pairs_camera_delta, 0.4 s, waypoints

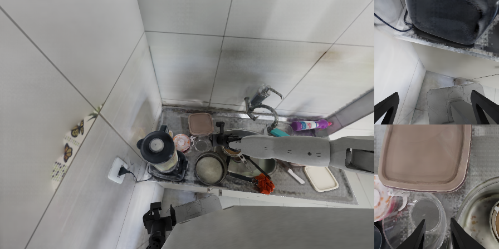R 157 85 872, -35 -3 94, 94 -4 35, 32. L -121 401 668, -7 -18 98, 99 -12 5, 89. Base. Head -15 61. Camera 1035, 0 -49 -87

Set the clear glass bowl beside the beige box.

R: position x=-9 y=-1 z=+3 rotation rx=+0.9 ry=-0.7 rz=+0.9 grip=+1 | L: position x=+0 y=+0 z=+0 rotation rx=+0.1 ry=+0.0 rz=+0.0 grip=-1 | base forward=+0 left=+0 turn_left=+0.0
